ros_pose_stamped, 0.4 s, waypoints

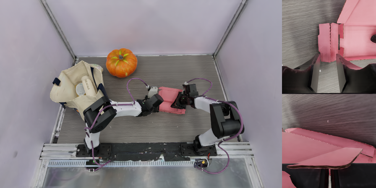R 285 -188 17, 42 40 -81, -18 -84 -51, 0. L 272 -62 36, 64 -27 -72, -19 -96 20, 33. Camera -168 12 962, 50 1 -87, -1 -100 -2
right_pose: {position: {x: 0.2852, y: -0.1877, z: 0.0173}, orientation: {x: -0.940, y: 0.146, z: -0.188, w: 0.243}}
right_gripper: {position: 0.0000}
left_pose: {position: {x: 0.2719, y: -0.0618, z: 0.0358}, orientation: {x: 0.925, y: -0.056, z: 0.353, w: 0.127}}
left_gripper: {position: 0.0328}

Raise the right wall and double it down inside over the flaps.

right_pose: {position: {x: 0.2776, y: -0.1948, z: 0.0077}, orientation: {x: -0.949, y: 0.151, z: -0.172, w: 0.219}}
left_pose: {position: {x: 0.2765, y: -0.0588, z: 0.0346}, orientation: {x: 0.922, y: -0.052, z: 0.366, w: 0.115}}
left_gripper: {position: 0.0319}
